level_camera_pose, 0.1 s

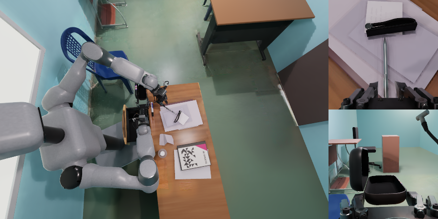R -166 992 412, -10 19 98, 99 0 10, 63. L 21 1037 350, 35 91 -24, -57 1 -82, 27. Camera 1364, 1 96 29, 100 -1 0
R459748353490519598599500510063 L505759338535591476443501418027

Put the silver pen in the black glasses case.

R459748353490519598599500510050 L511766334535591476443500418024
